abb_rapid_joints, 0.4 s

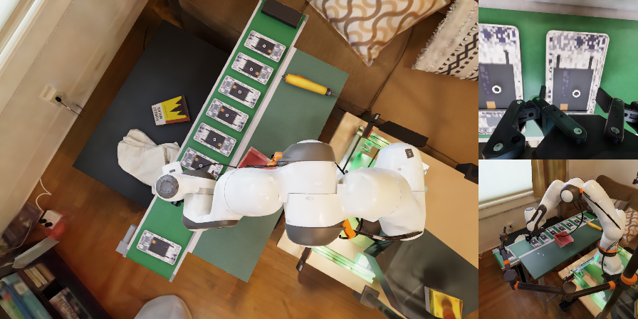R joints 32 45 0 -104 4 150 23, 547 331 259, -2 3 -100, -7 100 3, 80. Camera 374 217 1407, 5 -8 -100, -85 -52 0
MoveAbsJ [31.6,45.4,-0.4,-104.0,4.1,149.9,22.7], vmax, fine, tool0;
g_MoveTo 79.5;

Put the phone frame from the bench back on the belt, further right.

MoveAbsJ [33.5,45.8,-1.9,-104.2,2.9,150.5,24.6], vmax, fine, tool0;
g_MoveTo 39.3;
